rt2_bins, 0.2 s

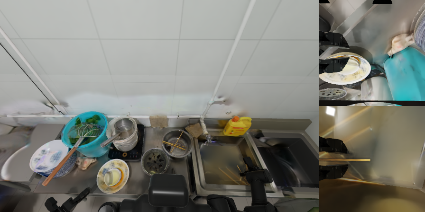R 343 -703 -97, 26 -7 -96, 21 -97 12, 27. L 128 510 125, 68 -23 -70, 50 -54 67, 25. Camera -42 22 1163, 68 3 -73, 4 -100 0

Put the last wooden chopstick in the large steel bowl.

0 127 127 120 128 128 128 189 128 128 128 128 128 128 195
